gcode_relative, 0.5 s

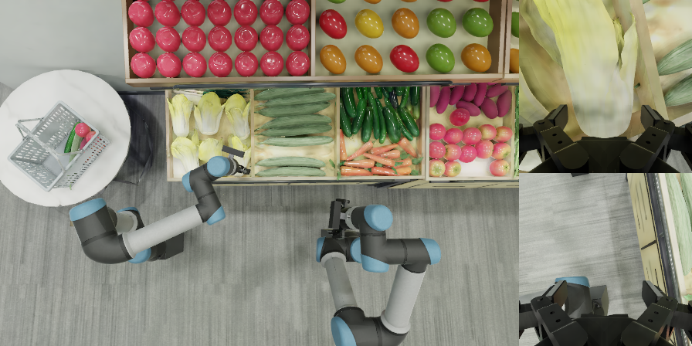R 147 -323 489, -3 26 -96, 98 -16 -8, 85. L 383 54 288, 15 -17 -97, -34 -93 11, 85. Camera 162 -51 1651, 14 0 -99, 0 -100 0

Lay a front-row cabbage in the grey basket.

T1 G91 G1 X0.0 Y0.0 Z0.0 A0.0 B0.0 C0.0 S85.0
T2 G91 G1 X0.7 Y-1.3 Z-5.2 A0.0 B0.0 C0.0 S84.8
